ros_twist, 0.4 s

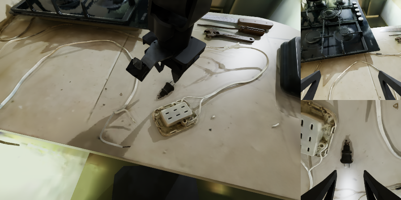R 436 -19 60, 4 -2 -100, 68 73 1, 46. L 538 263 266, 76 -32 -57, -38 -92 0, 99. Base. Camera 216 24 304, 51 1 -86, 0 -100 -1

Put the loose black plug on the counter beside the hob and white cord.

right_twist: {linear: {x: -0.027, y: 0.007, z: -0.044}, angular: {x: 0.05, y: 0.14, z: 0.00}}
right_gripper: {position: 0.047}
left_twist: {linear: {x: 0.000, y: 0.000, z: 0.000}, angular: {x: 0.00, y: 0.00, z: 0.00}}
left_gripper: {position: 0.099}
cmd_vel: {linear: {x: 0.000, y: 0.000}, angular: {z: 0.000}}
